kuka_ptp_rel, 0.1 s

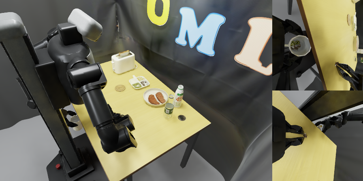R joints -3 -56 63 -107 2 -12 44, 63 -31 10, -34 77 -55, 91 40 0, 11. L joints 60 20 -28 -78 -4 -33 22, -62 132 -85, 66 -24 -71, -34 -94 1, 80. Camera -121 -832 962, 41 64 -65, 85 -53 0

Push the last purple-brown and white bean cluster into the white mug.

R: PTP_REL {A1 -0.12, A2 0.31, A3 0.17, A4 -0.14, A5 0.13, A6 0.22, A7 0.12}
R: GRIP(11.2)
L: GRIP(38.5)
